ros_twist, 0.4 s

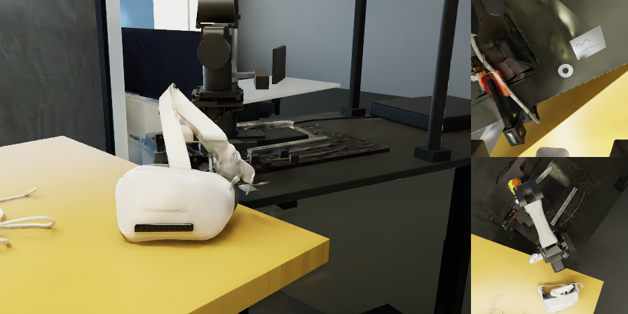R 243 -91 104, -3 1 -100, 99 -15 -3, 30. Camera 1223 -171 347, -95 15 -29, 16 99 0

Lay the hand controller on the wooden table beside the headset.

twist: {linear: {x: -0.044, y: -0.104, z: -0.001}, angular: {x: 0.00, y: -0.01, z: -0.30}}
gripper: {position: 0.000}
